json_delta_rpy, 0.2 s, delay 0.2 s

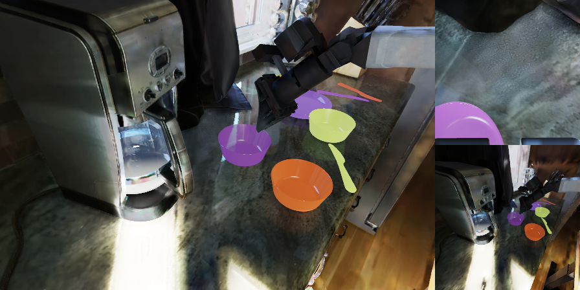R 533 86 71, 65 15 -74, -4 -97 -23, 1. Camera 271 548 411, 52 -60 -60, -75 -66 2

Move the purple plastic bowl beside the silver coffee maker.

{"arm": {"position": {"x": -1.0, "y": -0.3, "z": -1.9}, "rotation": {"roll": -0.1, "pitch": 0.1, "yaw": 0.0}, "grip": 0.00}}
